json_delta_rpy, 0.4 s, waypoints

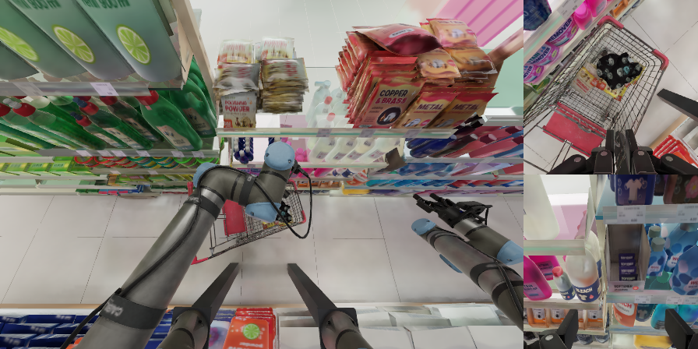R 564 -809 268, 82 7 -57, 6 -100 -4, 88. L 555 -44 381, -4 -6 -100, -68 -73 7, 15. Camera 403 9 1011, 34 1 -94, 0 -100 0

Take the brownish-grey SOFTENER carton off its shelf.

{"right": {"position": {"x": -36.2, "y": -30.9, "z": -42.6}, "rotation": {"roll": -0.7, "pitch": -1.0, "yaw": -0.1}}, "left": {"position": {"x": 0.1, "y": -0.2, "z": -0.1}, "rotation": {"roll": 0.0, "pitch": 0.0, "yaw": -0.1}}}
